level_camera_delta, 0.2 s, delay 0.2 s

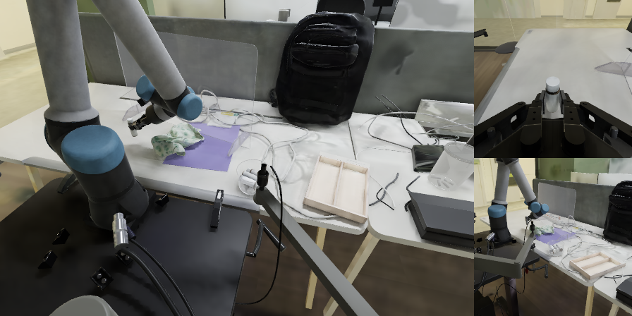R -409 493 823, -84 50 20, 24 0 97, 21. Camera 596, 0 63 78, 100 0 0

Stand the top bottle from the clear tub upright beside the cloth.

R493535501501499502479
